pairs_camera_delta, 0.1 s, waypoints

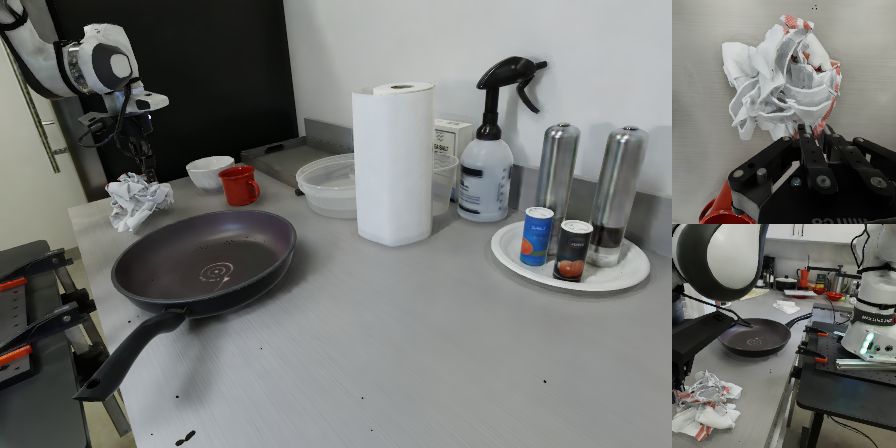R -460 -112 992, 9 89 44, -61 -30 73, 12. Camera 384, -8 -89 -44

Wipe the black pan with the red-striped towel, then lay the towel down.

position x=+0 y=+0 z=+0 rotation rx=-0.3 ry=+0.2 rz=+0.4 grip=+40
